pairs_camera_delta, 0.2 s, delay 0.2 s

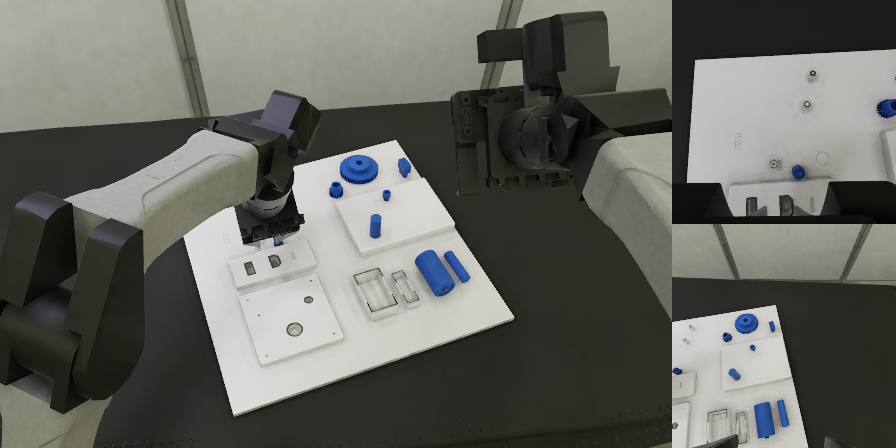R 177 -48 691, -10 -11 99, 99 -10 9, 74. L -93 22 852, -16 17 97, 95 -23 20, 23. Camera 711, -1 -66 -75

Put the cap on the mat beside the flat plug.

R: position x=+0 y=+0 z=+0 rotation rx=-0.1 ry=+0.0 rz=+0.0 | L: position x=+7 y=-2 z=+9 rotation rx=+0.5 ry=-2.0 rz=-2.3 grip=+1
